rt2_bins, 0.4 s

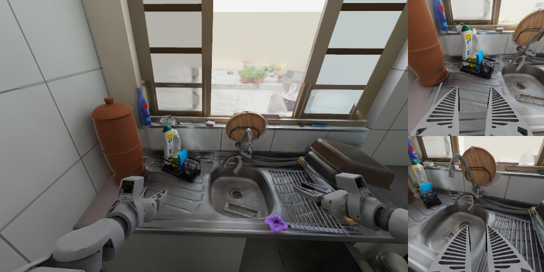R 519 -360 203, 84 31 -45, 34 -94 0, 34. L 480 200 223, 86 -7 -50, -9 -100 0, 65. Base. Camera 58 25 699, 87 -1 -50, 0 -100 0

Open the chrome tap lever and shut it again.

0 128 128 128 128 128 128 180 128 128 128 128 128 128 117 143 132 128
